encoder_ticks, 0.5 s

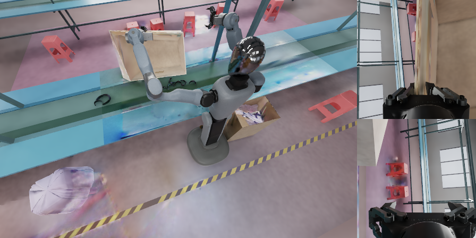R joints 20 72 1 92 -57 -30 -80, 704 -89 623, 94 19 -27, 28 -6 96, 103. L joints 92 23 -85 -70 -22 -20 47, 660 444 614, 87 -33 -36, -34 13 -93, 19. Camera -431 550 1150, 44 -15 -89, -33 -95 0
2270,2867,2064,3097,1400,1705,1140,103,3095,2307,1082,1255,1802,1822,2581,19

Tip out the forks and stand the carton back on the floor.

2270,2867,2064,3097,1400,1705,1140,103,2917,2036,975,1108,1879,1808,2839,0
